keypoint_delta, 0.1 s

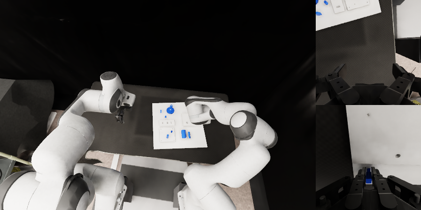R 328 1122 649, -7 84 54, -99 0 -12, 11. L -180 864 461, 7 100 -6, -22 -4 -98, 85. Camera 1156, 1 85 53, 100 -2 0

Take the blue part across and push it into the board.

R500497499490500499512500501 L534513537505497493522500488
